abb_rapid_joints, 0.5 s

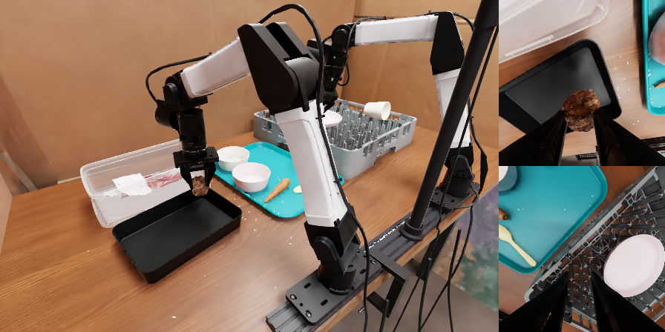R joints 20 112 106 -72 3 -31, 407 -112 187, 25 3 -97, 76 -62 18, 28. L joints 17 113 89 -67 0 33, 353 359 101, -2 0 -100, -30 -96 1, 34. Camera -173 564 475, 72 -49 -50, -57 -82 -1
T_ROB_R: MoveAbsJ [20.0,111.7,106.3,-71.8,3.0,-31.1], vmax, fine, tool0;
T_ROB_R: g_MoveTo 28.2;
T_ROB_L: MoveAbsJ [16.6,112.6,89.3,-67.5,-0.4,32.8], vmax, fine, tool0;
T_ROB_L: g_MoveTo 34.1;

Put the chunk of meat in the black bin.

T_ROB_R: MoveAbsJ [25.2,115.5,106.0,-69.6,1.3,-12.1], vmax, fine, tool0;
T_ROB_R: g_MoveTo 28.3;
T_ROB_L: MoveAbsJ [28.5,114.3,90.6,-66.6,0.0,47.0], vmax, fine, tool0;
T_ROB_L: g_MoveTo 0.0;
